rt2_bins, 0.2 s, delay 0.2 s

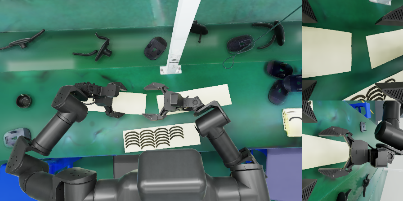R 326 74 95, 10 92 -37, 99 -11 0, 108. L 339 146 10, -6 -57 -82, -99 11 0, 108. Camera 158 34 1113, 17 -1 -99, -4 -100 0

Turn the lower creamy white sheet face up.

0 128 128 128 128 128 128 0 127 128 123 128 128 128 0
